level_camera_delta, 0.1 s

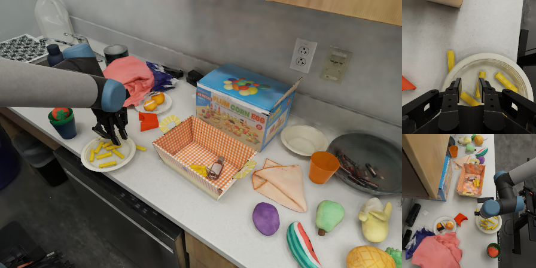R -267 605 642, 23 96 -15, -47 -3 -88, 27. Camera 672, 0 68 74, 100 0 0

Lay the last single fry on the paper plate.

R537506508504468508501
